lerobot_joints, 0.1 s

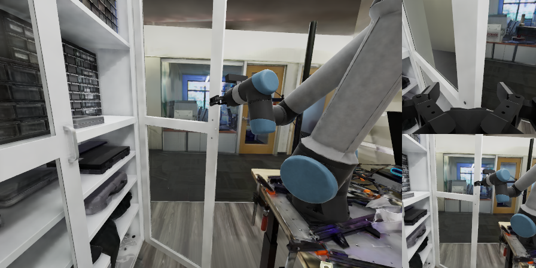R joints -231 -105 150 -209 -103 4, 326 -280 361, 41 -87 -26, -91 -42 -1, 85. Camera 389 460 371, 3 -98 -21, -100 -4 4
{"j1.pos": -231.0, "j2.pos": -105.3, "j3.pos": 150.4, "j4.pos": -209.5, "j5.pos": -103.5, "j6.pos": 4.2, "grip.pos": 100}

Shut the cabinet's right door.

{"j1.pos": -233.9, "j2.pos": -98.0, "j3.pos": 148.0, "j4.pos": -214.8, "j5.pos": -100.9, "j6.pos": 2.6, "grip.pos": 100}
